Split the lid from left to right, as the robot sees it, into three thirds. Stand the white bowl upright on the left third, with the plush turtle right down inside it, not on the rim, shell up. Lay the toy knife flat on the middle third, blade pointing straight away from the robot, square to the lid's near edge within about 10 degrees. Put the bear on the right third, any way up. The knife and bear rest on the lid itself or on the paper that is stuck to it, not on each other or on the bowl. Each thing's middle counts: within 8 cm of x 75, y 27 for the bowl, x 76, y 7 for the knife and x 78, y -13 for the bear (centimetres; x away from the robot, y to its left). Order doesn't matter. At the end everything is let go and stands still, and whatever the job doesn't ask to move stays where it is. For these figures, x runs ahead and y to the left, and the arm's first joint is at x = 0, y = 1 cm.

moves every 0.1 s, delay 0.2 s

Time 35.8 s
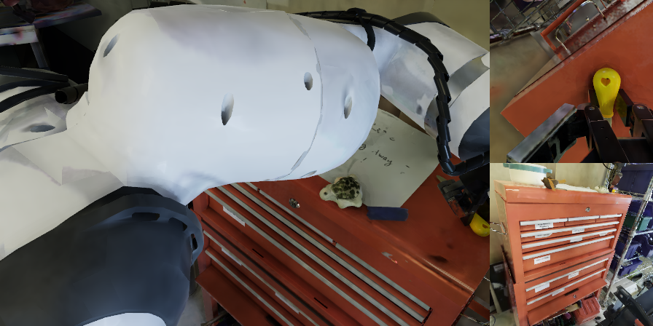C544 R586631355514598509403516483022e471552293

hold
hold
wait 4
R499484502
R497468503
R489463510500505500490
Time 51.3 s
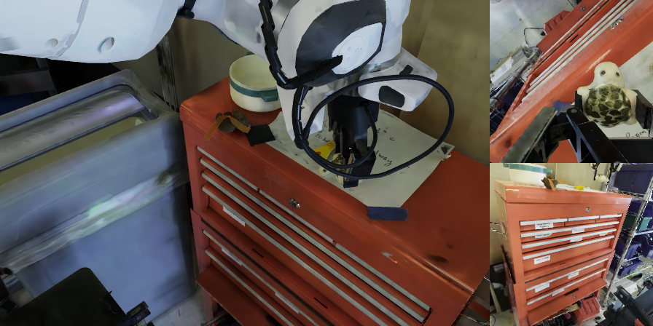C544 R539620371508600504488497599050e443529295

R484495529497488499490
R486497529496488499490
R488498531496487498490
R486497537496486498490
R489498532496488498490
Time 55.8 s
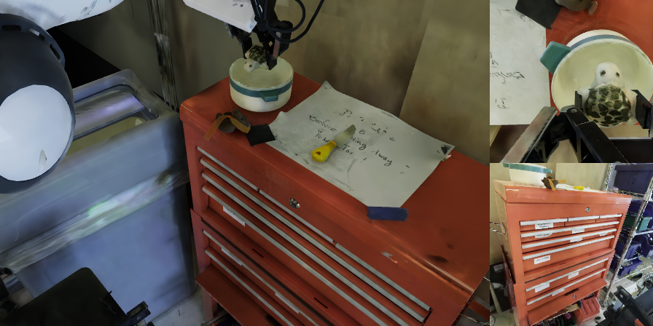C544 R508612433512599513424500565050e442549319

R502521502
R502524503
R503525504
R503522505
R503518505
R503515505
R503512504
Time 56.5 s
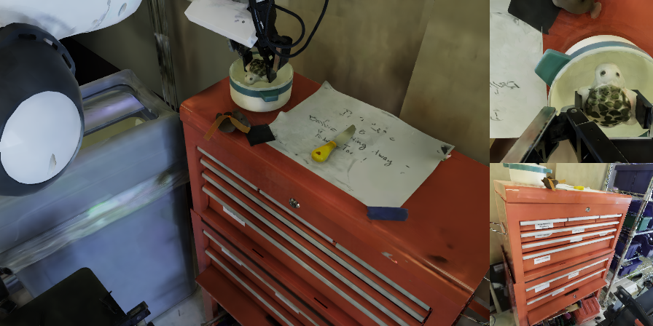C544 R508620434511599511424501565050e443551321

R502509504
R502508503
R502509503
R502508503
R502508503
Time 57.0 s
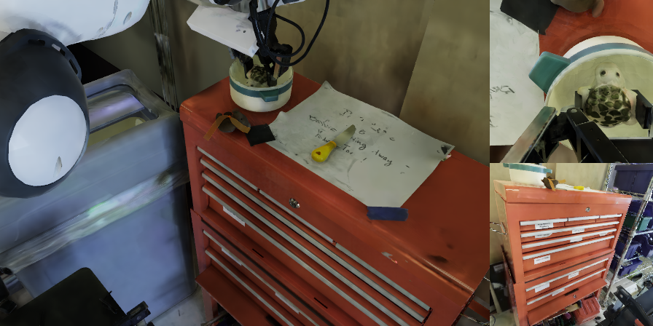C544 R509624434511599511424501565050e444552322

R502507503
R502505503
R502503503
R502502502
R502501502
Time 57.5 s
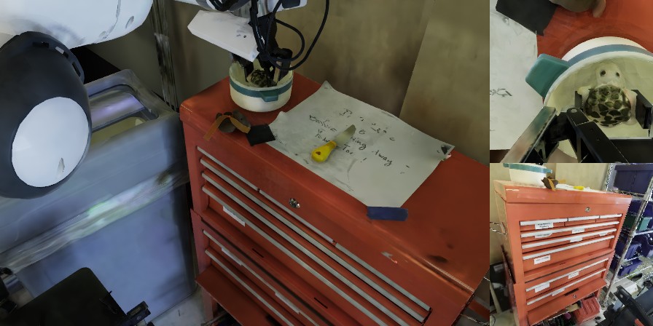C544 R509626435511599511424501565050e444553322

R502501502502500499514
R501501501502500500510
R500501500501500500510
R500500499501500500505
R499498498
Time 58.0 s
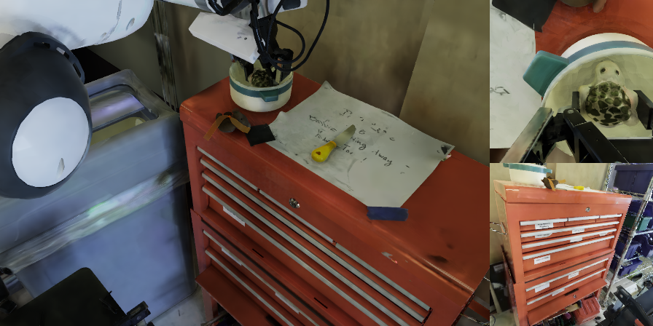C544 R510627435512599513424501565057e444553322

R499498498
R499497497
R499497498
R499498499
hold
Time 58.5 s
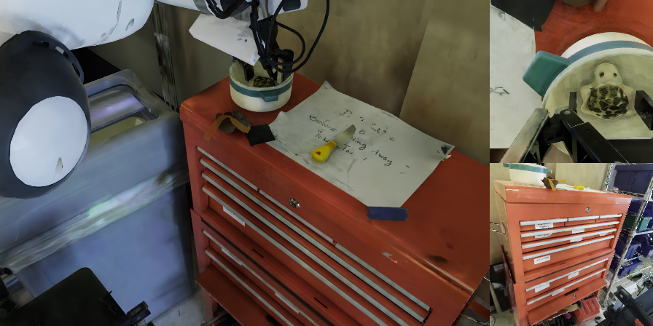C544 R510627435512598513424501565060e444553322

hold
hold
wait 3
R496481497
R494462493
R488457482499494501523
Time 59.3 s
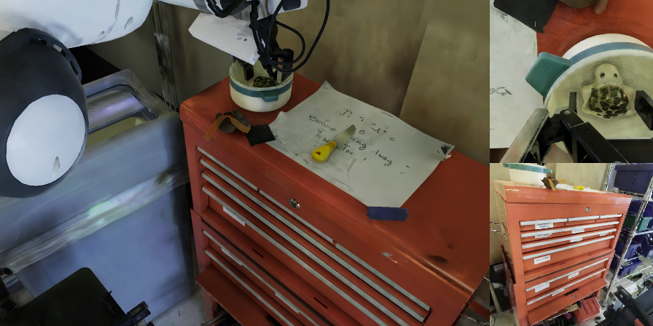C544 R510626435512598513424501565060e443551321

R483459471498489501523
R479476460496482502520
R476491451496477502512
R481500458496481502500
R481504459498481501500
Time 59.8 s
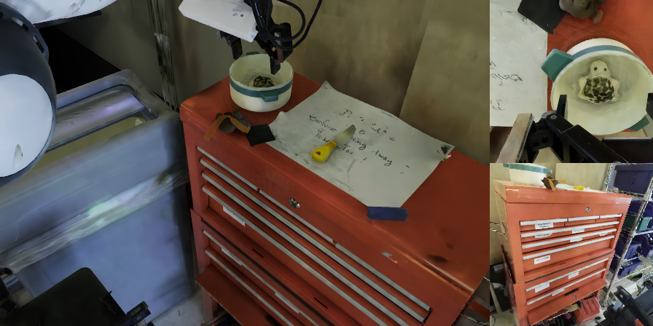C544 R506614430511598515418500557081e441543315

R482504463499481501500
R483504466500482501500
R487502474500487501500
R490500478501488501500
R491499482501489501500
